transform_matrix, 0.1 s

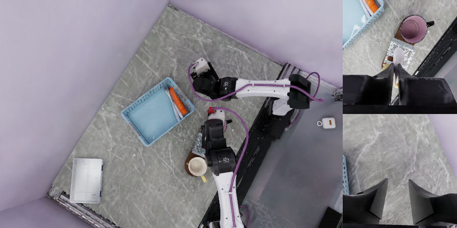R 393 -272 137, 61 -53 -59, -46 -84 28, 45. L 239 -15 245, 21 -43 -88, -87 -49 3, 9. Camera 337 130 1233, 8 -15 -99, -86 -50 1
right matrix: 0.641 -0.462 0.612 0.393 -0.101 -0.842 -0.529 -0.272 0.761 0.278 -0.587 0.137; gripper: 0.045
left matrix: 0.441 -0.873 0.211 0.239 -0.762 -0.488 -0.426 -0.015 0.475 0.027 -0.880 0.245; gripper: 0.009

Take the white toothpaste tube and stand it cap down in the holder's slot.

right gripper: 0.046
left matrix: 0.436 -0.870 0.231 0.241 -0.755 -0.493 -0.432 -0.014 0.490 0.014 -0.872 0.245; gripper: 0.000
